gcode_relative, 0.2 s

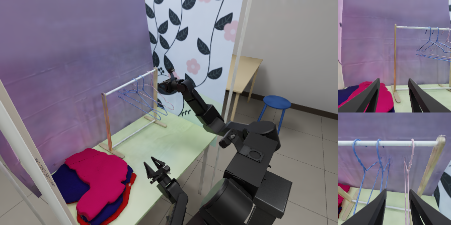R 749 -245 418, 98 8 -20, 8 -100 -1, 35. L 518 137 221, 90 -11 43, -12 -99 0, 44. Base. Camera 56 581 942, 50 -66 -56, -79 -61 0

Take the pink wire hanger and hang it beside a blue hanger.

T1 G91 G1 X-4.0 Y0.8 Z3.0 A-0.1 B-0.3 C0.1 S36.1
T2 G91 G1 X0.0 Y0.0 Z0.0 A0.0 B0.0 C0.0 S44.6
